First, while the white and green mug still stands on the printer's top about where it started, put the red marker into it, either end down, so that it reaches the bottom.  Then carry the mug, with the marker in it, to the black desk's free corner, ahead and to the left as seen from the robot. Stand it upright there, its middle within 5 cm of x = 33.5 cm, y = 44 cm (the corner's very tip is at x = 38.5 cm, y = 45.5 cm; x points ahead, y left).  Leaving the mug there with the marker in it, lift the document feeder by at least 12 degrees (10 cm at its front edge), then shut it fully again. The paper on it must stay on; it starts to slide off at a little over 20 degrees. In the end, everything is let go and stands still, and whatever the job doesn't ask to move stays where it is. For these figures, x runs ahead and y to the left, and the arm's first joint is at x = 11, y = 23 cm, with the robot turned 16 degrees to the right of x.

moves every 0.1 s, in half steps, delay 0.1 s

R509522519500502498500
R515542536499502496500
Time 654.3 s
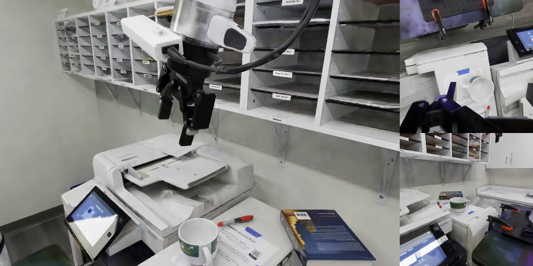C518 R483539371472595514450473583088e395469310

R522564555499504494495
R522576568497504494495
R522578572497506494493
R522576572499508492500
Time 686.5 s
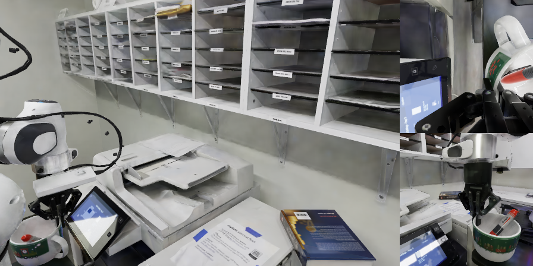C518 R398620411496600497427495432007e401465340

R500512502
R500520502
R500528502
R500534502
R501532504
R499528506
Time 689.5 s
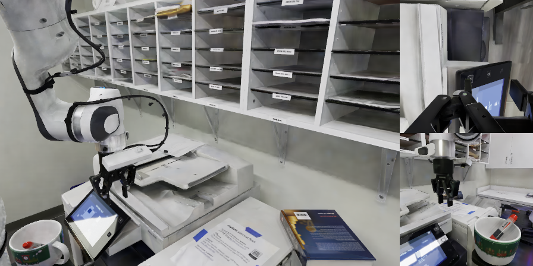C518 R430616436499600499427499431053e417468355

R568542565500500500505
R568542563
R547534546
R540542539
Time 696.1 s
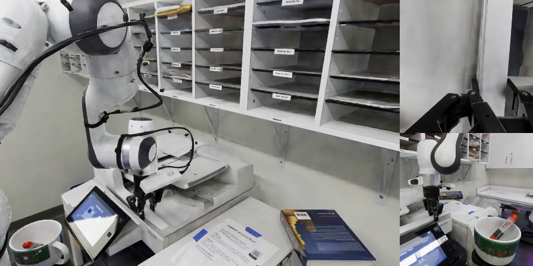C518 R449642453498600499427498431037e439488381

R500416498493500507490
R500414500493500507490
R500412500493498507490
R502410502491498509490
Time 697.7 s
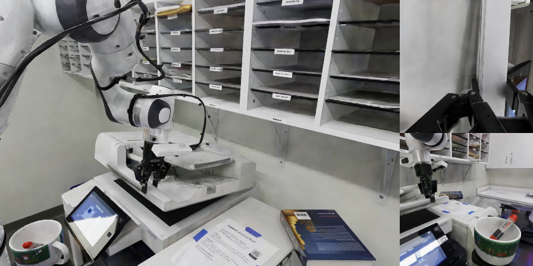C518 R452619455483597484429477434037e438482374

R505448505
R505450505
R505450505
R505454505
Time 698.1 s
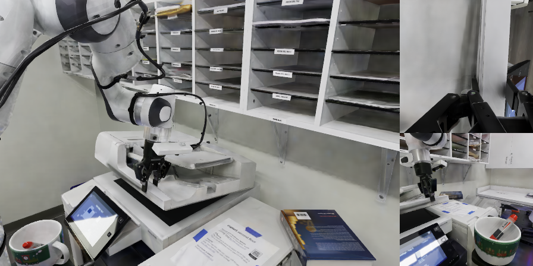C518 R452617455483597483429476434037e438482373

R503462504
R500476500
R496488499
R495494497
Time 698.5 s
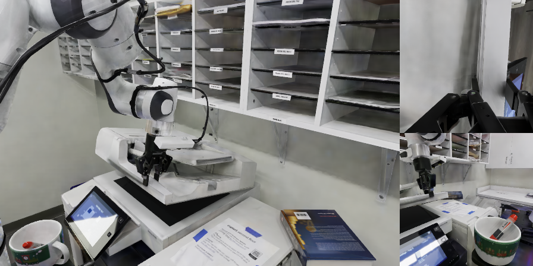C518 R453613456482597484429476433037e438481372

R493498495
R493500495
R493500495
R493500495
R493500495
R493500495
R493500495
R493500495
R493502495
R491514493502500498490
R489524492505500495490
R486544488507500491490
R482562484508500489490
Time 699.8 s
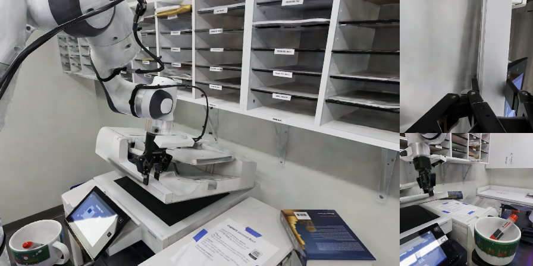C518 R453612456483597485429478433037e437480371

R479582481510500486490
R475600477510500486490
R474614475510502486490
R475620477508502487490
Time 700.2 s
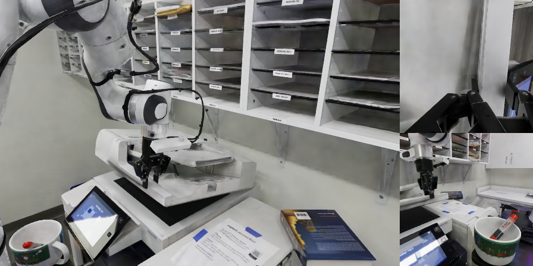C518 R453615456488599492429486431038e436479370

R476620477508502487490
R477622479506502487490
R479622481506502489490
R481620482507502491490
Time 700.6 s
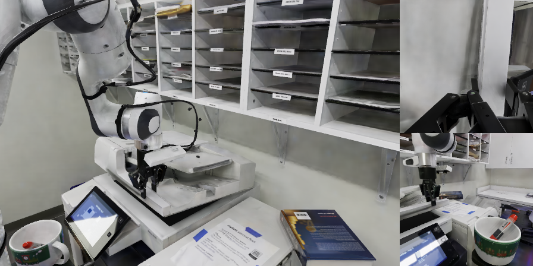C518 R451624454495600497428494430038e435480372

R482618484505502493490
R484612484503502495490
R486600486
R488598490500502500529
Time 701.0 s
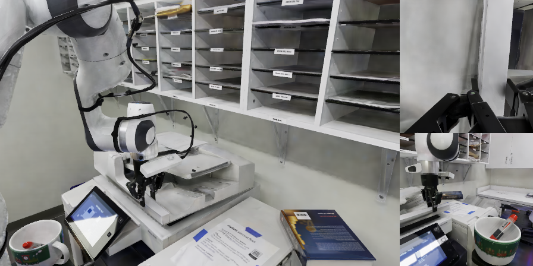C518 R450630454500600500428500430038e435481374

R491596491498502502529
R491596493498502502529
R495594497500502502521
R500590502500504500513
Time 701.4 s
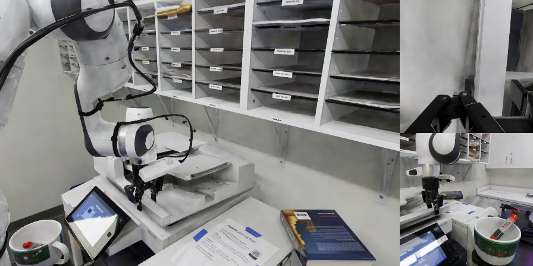C518 R449633453500600500429500430058e435483376

R503586504
R501584504
R501582504
R499582504
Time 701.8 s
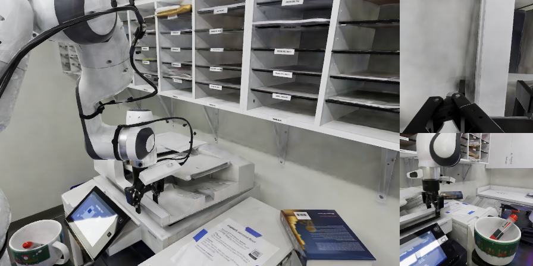C518 R450635453500600500428500430066e436484377

R498582502
R498582502
R500580500
R500580500
R500580500
R500580500
R495578497
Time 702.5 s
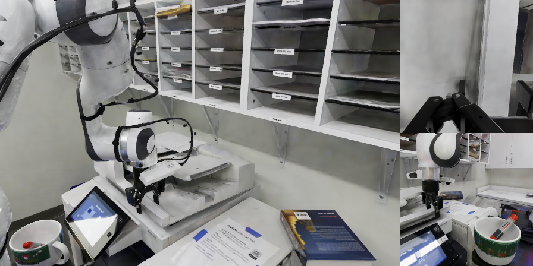C518 R451636454501600501428502431066e436485378

R488572488497502505500
R481564481495500507500
R481550479493500505500
R483534480493500505500
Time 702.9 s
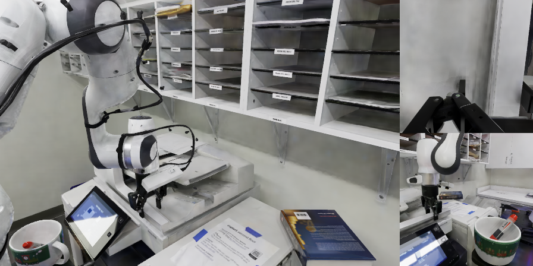C518 R451642455501600502427502431066e438488382

R488518486
R495502491
R500500500500500500500
hold
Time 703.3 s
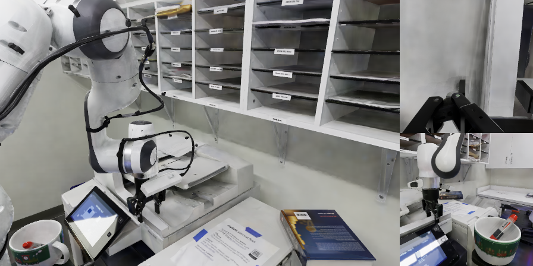C518 R450645454500600501427501431067e439490383

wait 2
R500454498
R500410498
R500366498500500500522
R501328492498500500522
R499356482498498500519
R498398472498496500510
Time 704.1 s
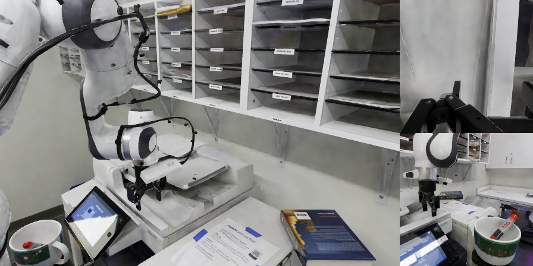C518 R451633458500600502426502432082e437485379

R493444465
R491472463495496505500
R491482467495496505500
R494480473497496505500
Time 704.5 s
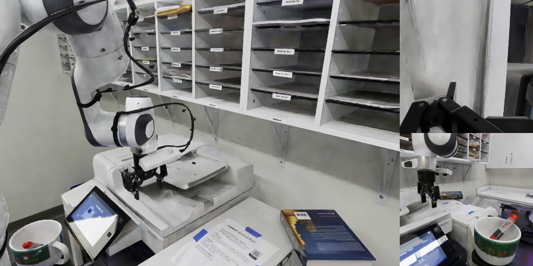C518 R451626457501600502426502432088e434480373

R497478480
R498478486
R499484492
R497492496
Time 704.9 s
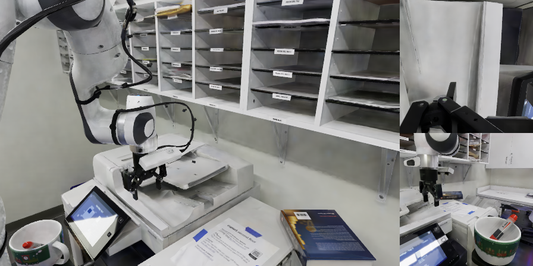C518 R450623454500600501427501431088e433478371

hold
R500504502
R501506504
R503506506
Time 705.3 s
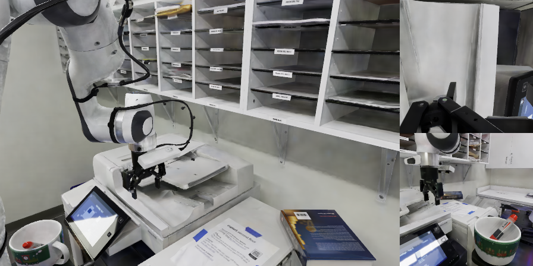C518 R450622453500600501428501431088e432477370

R503506506
R503506506
R503506506
R503506506
R503506506
R503504506
R503502506
R503502506
R501500506
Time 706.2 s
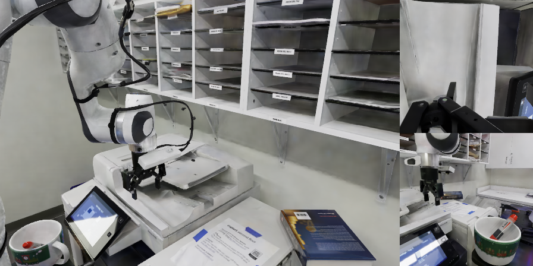C518 R450623454500600501428500431088e433478370

hold
hold
hold
hold
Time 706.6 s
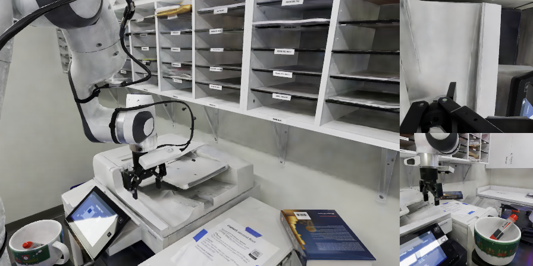C518 R450623454500600501428500431088e433478370

hold
hold
hold
hold
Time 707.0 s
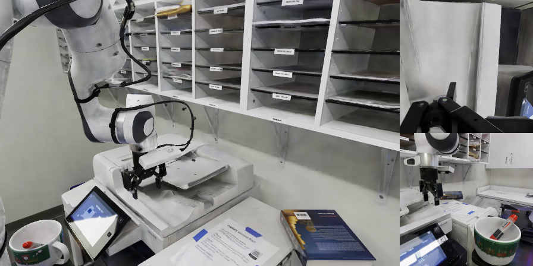C518 R450623454500600501428500431088e433478370

hold
hold
hold
hold
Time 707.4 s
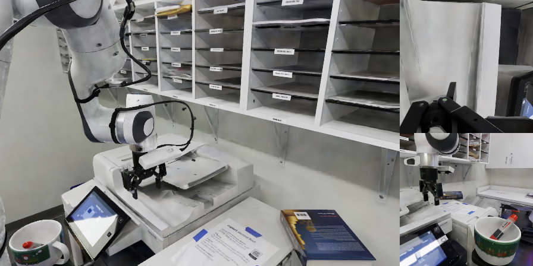C518 R450623454500600501428500431088e433478370

hold
hold
hold
hold
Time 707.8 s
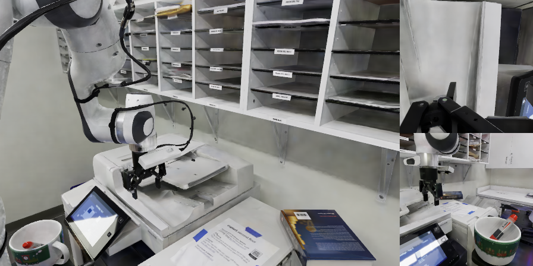C518 R450623454500600501428501431088e433478370

done
